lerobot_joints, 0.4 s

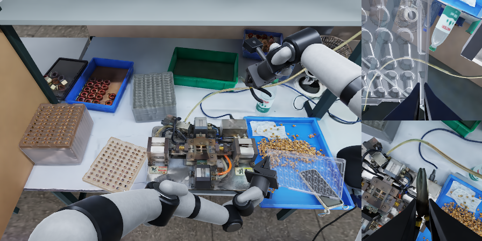R joints -86 38 -68 -66 77 55 -17, 584 -190 370, 44 25 -86, 49 -87 0, 15. L joints -32 -22 -115 -48 -110 60 -48, 412 -273 166, 89 -45 0, 41 81 -42, 4. Camera 19 29 877, 62 1 -78, 1 -100 0
{"right_j1.pos": -85.8, "right_j2.pos": 37.8, "right_j3.pos": -68.1, "right_j4.pos": -66.4, "right_j5.pos": 77.3, "right_j6.pos": 55.1, "right_j7.pos": -17.3, "right_grip.pos": 17, "left_j1.pos": -31.5, "left_j2.pos": -21.6, "left_j3.pos": -114.6, "left_j4.pos": -47.5, "left_j5.pos": -109.8, "left_j6.pos": 59.9, "left_j7.pos": -48.1, "left_grip.pos": 5}

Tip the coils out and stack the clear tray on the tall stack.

{"right_j1.pos": -85.8, "right_j2.pos": 37.8, "right_j3.pos": -68.1, "right_j4.pos": -66.4, "right_j5.pos": 77.3, "right_j6.pos": 55.1, "right_j7.pos": -17.3, "right_grip.pos": 0, "left_j1.pos": -26.0, "left_j2.pos": -23.8, "left_j3.pos": -116.2, "left_j4.pos": -40.0, "left_j5.pos": -115.2, "left_j6.pos": 65.3, "left_j7.pos": -46.0, "left_grip.pos": 0}
